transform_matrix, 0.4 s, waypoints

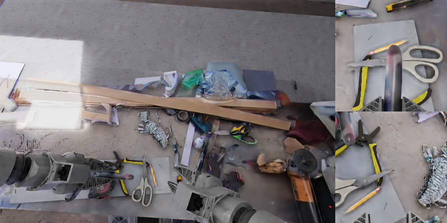R 434 -95 175, 32 43 -85, 92 -37 16, 37. L 442 119 134, -4 -50 -87, -100 8 0, 17. Camera 436 -53 706, 38 -4 -92, -1 -100 4
right matrix: 0.241 0.917 0.318 0.434 0.826 -0.366 0.429 -0.095 0.510 0.160 -0.846 0.175; gripper: 0.037
left matrix: -0.065 -0.997 -0.043 0.442 -0.864 0.077 -0.498 0.119 0.500 0.005 -0.866 0.134; gripper: 0.017

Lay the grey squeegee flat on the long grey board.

right matrix: 0.628 0.653 0.423 0.428 0.601 -0.752 0.269 -0.118 0.494 0.085 -0.865 0.152; gripper: 0.032
left matrix: -0.156 -0.983 -0.092 0.429 -0.851 0.181 -0.493 0.230 0.502 0.002 -0.865 0.113; gripper: 0.000
